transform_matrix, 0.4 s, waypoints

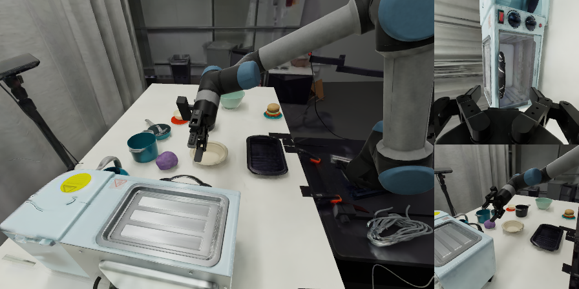R 642 136 210, 15 89 -43, -8 -42 -90, 85. Camera 575 564 564, 1 -80 -60, -100 -1 0
matrix: 0.985 -0.075 0.155 0.642 -0.172 -0.424 0.889 0.136 -0.002 -0.903 -0.430 0.210; gripper: 0.085

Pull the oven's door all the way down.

matrix: 0.985 -0.073 0.155 0.644 -0.171 -0.417 0.893 0.137 -0.001 -0.906 -0.423 0.208
